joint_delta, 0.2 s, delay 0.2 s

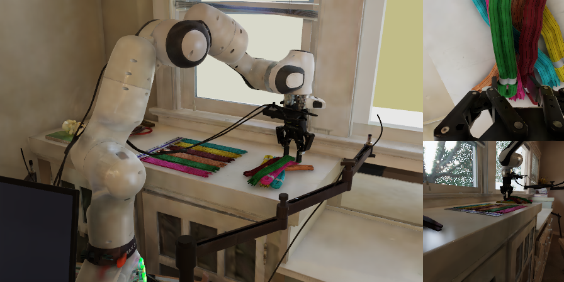R joints -38 20 -1 -99 1 119 -6, 503 -405 40, -2 1 -100, 53 85 0, 49. Camera -790 -459 513, 92 24 -32, 25 -97 1

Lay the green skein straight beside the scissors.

R497517502507503521488501
